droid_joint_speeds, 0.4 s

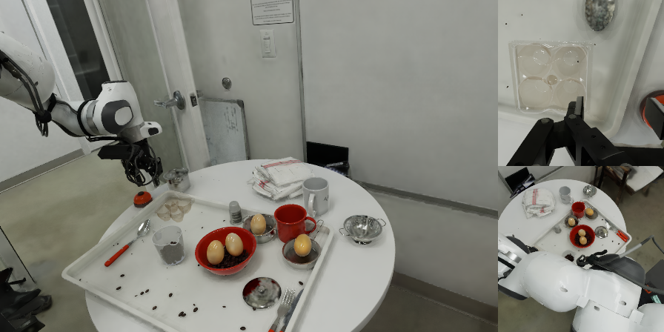R joints 30 55 -9 -76 10 131 3, 672 301 129, 0 0 -100, -29 96 0, 60. Camera 154 -534 620, 70 54 -46, 55 -82 -13

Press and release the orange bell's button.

[0.02, 0.01, -0.03, 0.01, 0.04, -0.01, -0.02, 0.29]
